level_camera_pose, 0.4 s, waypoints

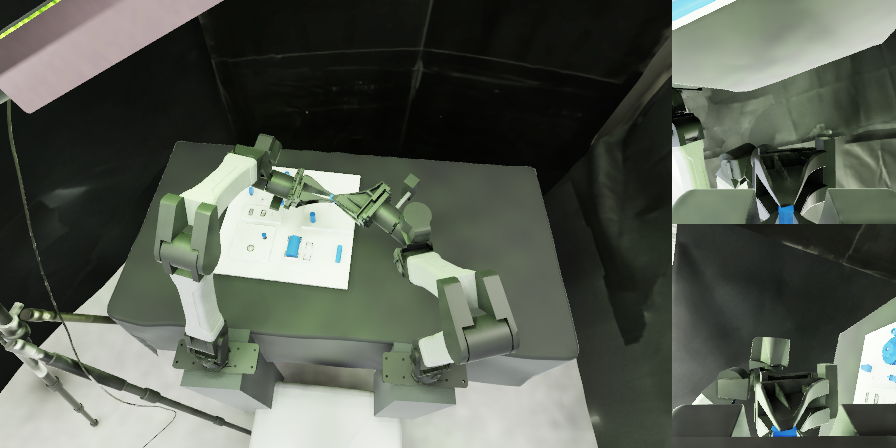R 8 705 488, -75 -10 65, 11 95 28, 17. L -11 703 496, 93 33 -20, 30 -31 90, 10. Camera 932, 1 86 52, 100 -1 0
R502676372425490565511595528017 L497676374593533480530469590010

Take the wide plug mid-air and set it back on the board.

R502676372425489565511595529000 L497675374593532480530469590000
